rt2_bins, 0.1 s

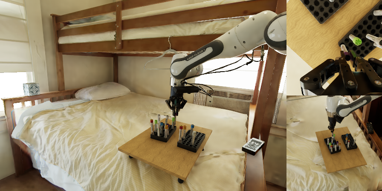R 681 -160 315, -1 0 -100, 47 88 0, 16. Camera 194 599 617, 69 -69 -22, -70 -71 3

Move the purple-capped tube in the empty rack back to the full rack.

0 128 128 125 128 128 128 255
